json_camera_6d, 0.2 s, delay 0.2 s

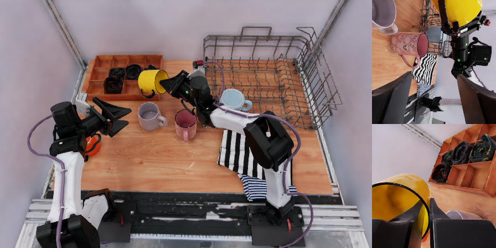R -85 -162 946, -64 -63 44, 50 10 86, 6. L -207 -26 834, 61 -48 63, 32 -58 -75, 68. Camera 948, -2 -50 -86
{"right": {"position": [-0.085, -0.162, 0.946], "rotation": [0.587, -0.769, -0.253, 0.497, 0.096, 0.862], "gripper": 0.006}, "left": {"position": [-0.207, -0.026, 0.834], "rotation": [-0.726, -0.658, 0.201, 0.322, -0.583, -0.746], "gripper": 0.068}}

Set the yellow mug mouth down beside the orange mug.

{"right": {"position": [-0.058, -0.129, 0.869], "rotation": [0.653, -0.757, -0.039, 0.184, 0.109, 0.977], "gripper": 0.000}, "left": {"position": [-0.173, -0.053, 0.782], "rotation": [-0.729, -0.574, 0.374, 0.093, -0.624, -0.776], "gripper": 0.068}}
